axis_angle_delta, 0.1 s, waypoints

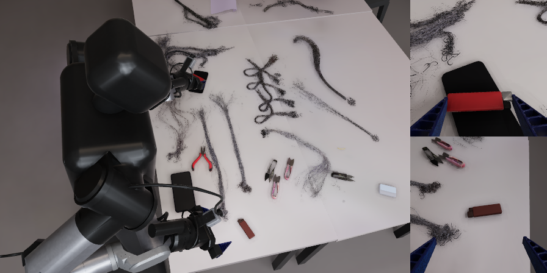R 238 -211 112, 79 14 -59, 16 -99 -2, 103. L 349 524 34, 66 54 -52, 64 -77 0, 77. Camera 97 -516 1165, 15 53 -84, 96 -27 0

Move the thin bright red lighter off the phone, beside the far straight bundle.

left position: 0.1 0.0 2.8; rotation: 0.54 -0.38 -0.75 0.6; gripper: 6.5
